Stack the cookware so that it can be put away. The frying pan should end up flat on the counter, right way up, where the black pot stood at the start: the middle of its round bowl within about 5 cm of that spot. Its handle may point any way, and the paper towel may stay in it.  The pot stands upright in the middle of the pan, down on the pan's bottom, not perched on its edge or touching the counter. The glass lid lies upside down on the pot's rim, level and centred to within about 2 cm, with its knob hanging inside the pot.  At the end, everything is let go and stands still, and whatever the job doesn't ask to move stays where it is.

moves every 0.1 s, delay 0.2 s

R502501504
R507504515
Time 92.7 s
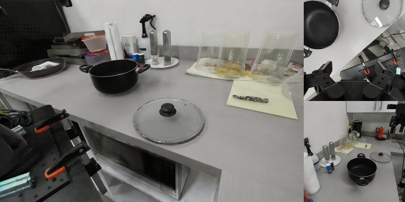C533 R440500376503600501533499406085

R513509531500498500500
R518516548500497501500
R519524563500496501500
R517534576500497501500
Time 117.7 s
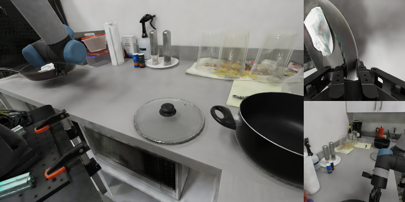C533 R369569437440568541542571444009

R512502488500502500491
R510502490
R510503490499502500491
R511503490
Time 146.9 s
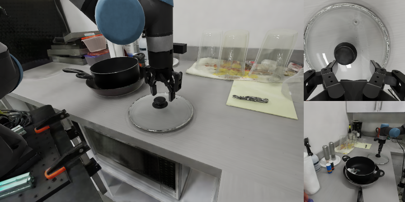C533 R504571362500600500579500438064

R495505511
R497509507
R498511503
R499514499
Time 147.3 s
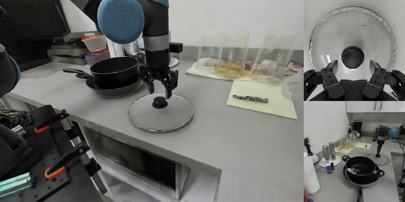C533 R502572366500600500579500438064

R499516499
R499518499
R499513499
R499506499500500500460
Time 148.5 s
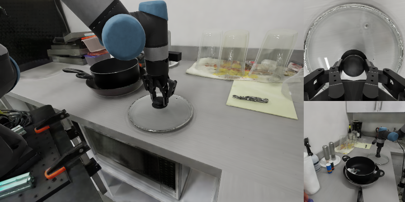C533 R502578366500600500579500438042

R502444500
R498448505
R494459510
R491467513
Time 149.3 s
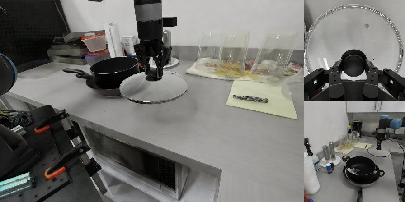C533 R496549372500600500579500438042

R483470525
R490479516
R497490507
R501497501
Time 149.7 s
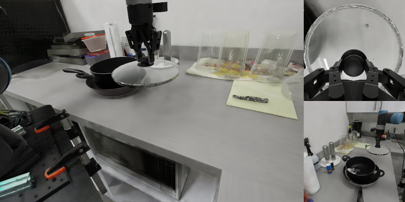C533 R491541379500600500579500438042

R501497501
R501498501
R502498500
R501498500
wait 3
R496500512
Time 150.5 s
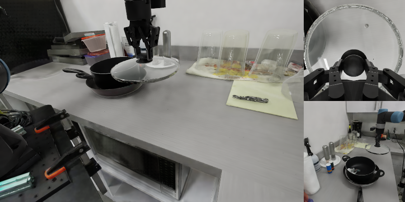C533 R491540379500600500579500438042

R481499542
R458500579
R434500605
R418502609
R416503592
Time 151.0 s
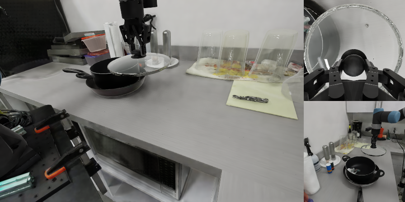C533 R478540402501600501579500438042

R436504561
R468503527
R492502506
hold
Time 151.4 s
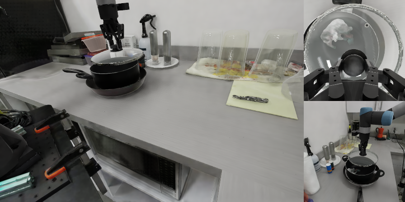C533 R454540428501600501579500438042

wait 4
R500507500
R500513500
R500518500
R499518499
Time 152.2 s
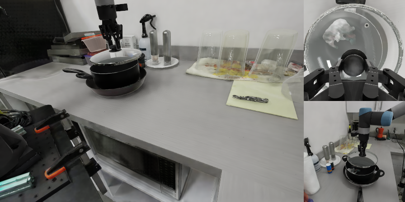C533 R454542428501600500579500438042

R500515500
R500511500
R500508500
R499505499499500501520
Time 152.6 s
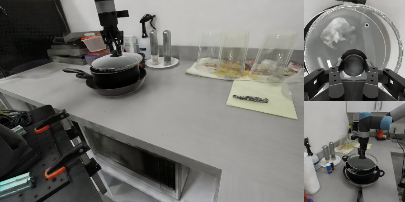C533 R454547428501600500579500438042

R500503500499500501520
R500501500500500500520
R500501500500500500514
R500483500
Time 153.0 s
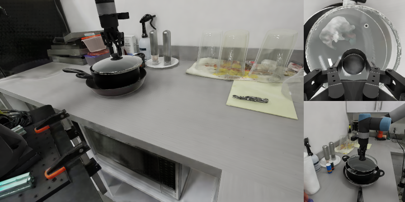C533 R454548428500600500579500438060

R500465500
R507455495506500506484
R514458489511500513484
R523460482515500518485
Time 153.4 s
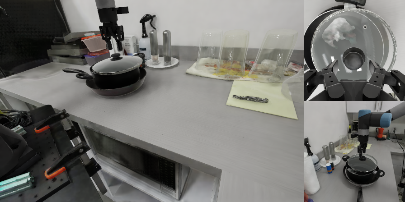C533 R454539427498600500579502438061

R526459480515500518500
R530459476515500517500
R532458475515500517500
R535458473515500517500
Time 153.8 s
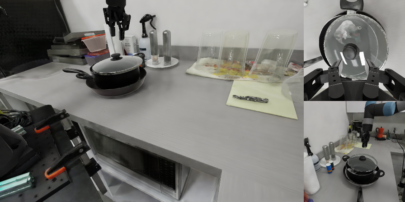C533 R464525420475595519575531441046

R537458472515500517500
R524474482509500511500
R511489492504500504500
hold
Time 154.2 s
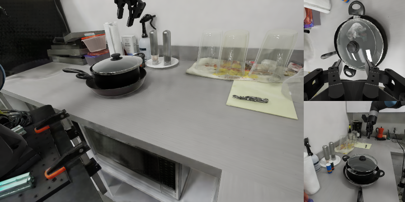C533 R476510411456583534566555449046

hold
hold
hold
R500503500500499501500
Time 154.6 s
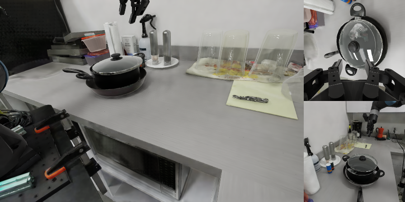C533 R476511411456583534566555449046

R501511499501498505500
R503523498503495510500
R504534496505494515500
R505542495507492519500
R506546494510493522500
R507548493513495524500
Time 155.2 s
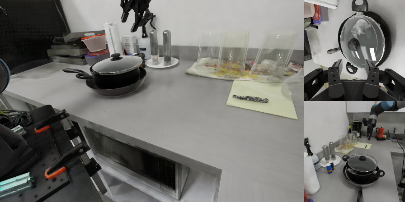C533 R477521409441573534559568456046

R508548493516498525500
R509548492518500525500
R510546493519503524500
R510543493518506522500
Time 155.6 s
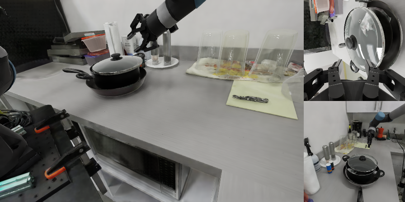C533 R480541407419539543532592476046

R511539493516508519500
R511534494514509516500
R510529495512509513500
R508522496509508510500
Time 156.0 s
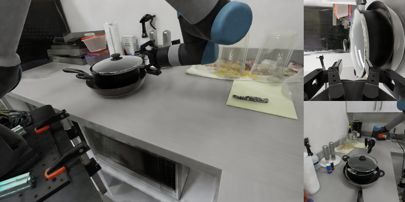C533 R483553404417513555510599492046

R506514497506505506500
R503507498502502502500
R501503500
hold
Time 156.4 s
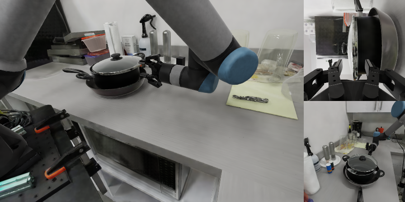C533 R485559403421500561500600500046

hold
hold
R496499504500500501492
R491499507500500500492
R487499510500500500492
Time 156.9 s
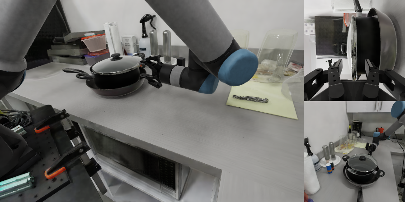C533 R485559404421500561500600500046

R486499510
R490499508
R490499508
R489499509
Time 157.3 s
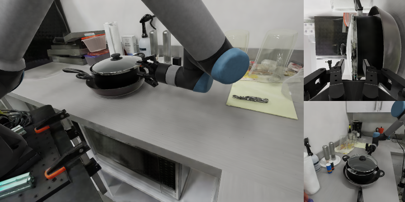C533 R480559407421500561500600500038

R486498511
R486498511
R491499507500500500462
R496499503500500500462
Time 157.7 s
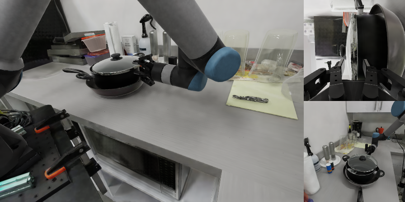C533 R476559410421500561500600500038

R499499500500500500464
R499499500500500500478
R499499500500500500482
R500499500501500500482
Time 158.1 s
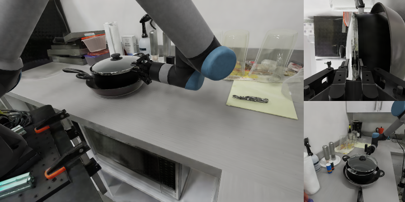C533 R475559411421500561500600499018

R500500500501500500482
hold
hold
hold
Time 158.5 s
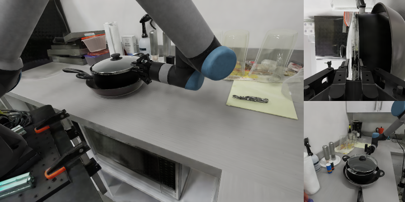C533 R475559411421500561500600500017

hold
R498486502
R497471504
R494465506495500494490
R493471506489500487484
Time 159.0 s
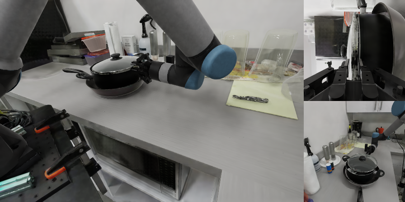C533 R475554411421500561500600500016

R491474507486500482485
R491475508486500482485
R489476509487500483485
R489477509486500483490
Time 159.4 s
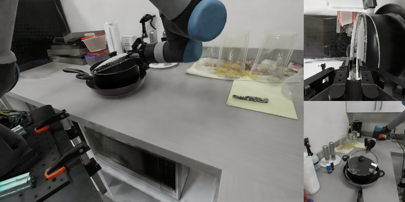C533 R472543414424527559521596484015

R487478510486500482490
R487479510486500482490
R485479511486500482490
R485478512486500483490
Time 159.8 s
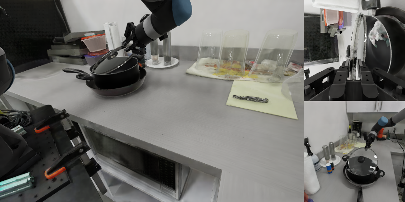C533 R468536417432550553539587469015

R483473513486500483490
R482469514486499483490
R480466515486499482490
R479465517487499482490
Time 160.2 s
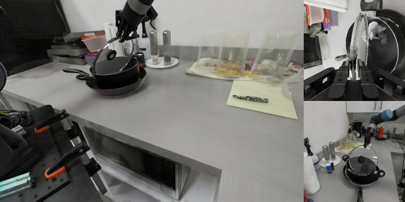C533 R462527422445572542556569455015

R479466518487500482490
R479466518487500482490
R479468518486500482490
R479468518487500482490
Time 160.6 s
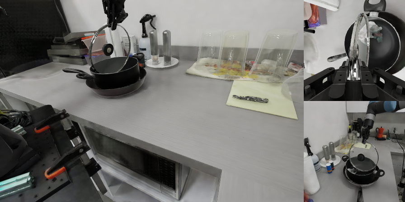C533 R454516427463589528570546445015

R479471519487500483490
R479472518487500483490
R479474518486500482490
R479475518486500482490
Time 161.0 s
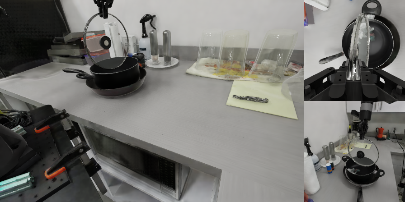C533 R445504434487599510578516439015

R486485512492477488490
R494493506497454495490
R500500500500437500490
R501500501500438500490
